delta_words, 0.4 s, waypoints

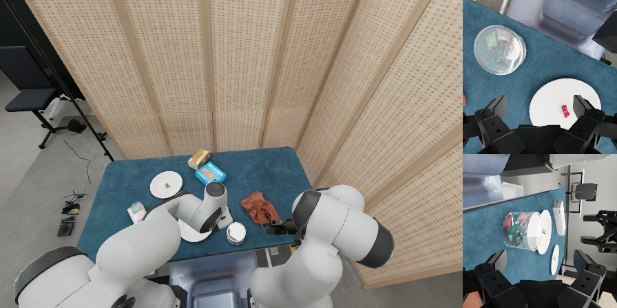R 201 972 342, -93 37 2, -37 -93 2, 85. L -45 925 354, -2 100 1, -85 -1 -53, 85. Camera 1108, 2 76 65, 100 -3 0

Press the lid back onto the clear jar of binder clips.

R right 0 tipaway 0 open 1 L left 7 up 6 near 14 tipnear 1 cw 1 tipright 1 open 1
